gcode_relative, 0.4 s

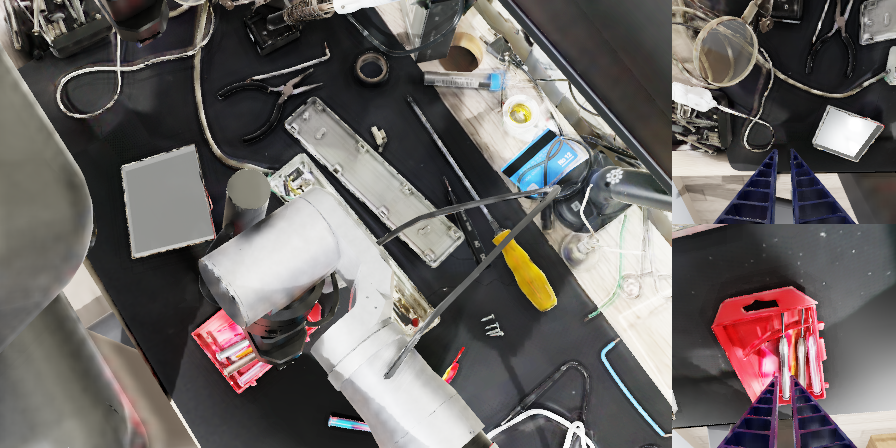R 163 -57 34, -14 1 -99, -10 -100 0, 14. L 237 270 154, 0 0 -100, 1 -100 0, 15. Camera 176 -200 951, 14 21 -97, 82 -57 0

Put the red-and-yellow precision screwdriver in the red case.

T1 G91 G1 X-2.4 Y-0.4 Z37.6 A-0.8 B-6.9 C-0.4 S13.5
T2 G91 G1 X0.0 Y0.0 Z0.0 A0.0 B0.0 C0.0 S13.8
